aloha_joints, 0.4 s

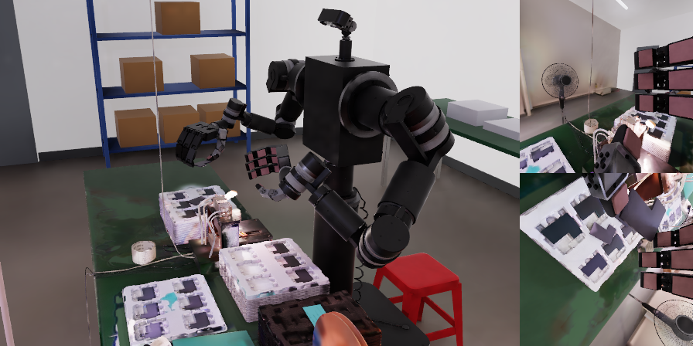R joints 92 -49 -73 -101 -59 -53 101, 418 -448 274, -6 89 -45, 99 1 -13, 62, tips -35 89 160, -4 167 191, -27 174 154, -26 194 127. L joints 39 64 131 107 55 61 127, 352 55 355, 3 -52 -85, -17 84 -52, 47, tips -21 -99 157, -28 -146 161, -33 -167 137, -34 -183 108. Camera 906 1610 985, -32 -88 -34, -94 34 0
[0.688, 1.120, 2.284, 1.872, 0.962, 1.064, 2.221, 0.39, -0.021, -0.099, 0.157, -0.028, -0.146, 0.161, -0.033, -0.167, 0.137, -0.034, -0.183, 0.108, 1.605, -0.852, -1.279, -1.763, -1.025, -0.917, 1.764, 0.53, -0.035, 0.089, 0.160, -0.004, 0.167, 0.191, -0.027, 0.174, 0.154, -0.026, 0.194, 0.127]

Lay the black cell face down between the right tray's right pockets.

[0.688, 1.120, 2.284, 1.872, 0.962, 1.064, 2.221, 0.38, -0.021, -0.099, 0.157, -0.028, -0.146, 0.161, -0.033, -0.168, 0.138, -0.034, -0.183, 0.108, 1.546, -0.934, -1.195, -1.520, -0.989, -0.972, 1.499, 0.52, -0.035, 0.089, 0.160, -0.004, 0.168, 0.192, -0.027, 0.174, 0.154, -0.025, 0.195, 0.128]
